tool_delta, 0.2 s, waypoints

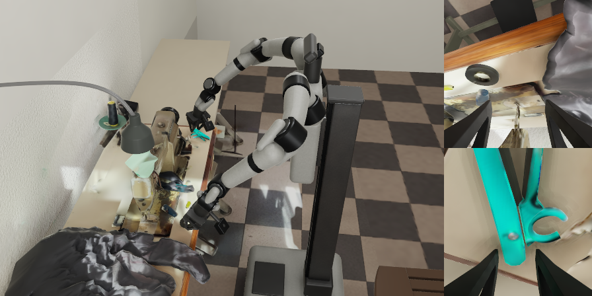R -129 1220 1943, -22 97 14, -79 -9 -60, 36. L -105 1155 1228, -40 88 25, -47 4 -88, 51. Camera 1237, 0 56 83, 100 0 0

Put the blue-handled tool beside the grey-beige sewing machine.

R504495492500500500501 L494496505500499502501
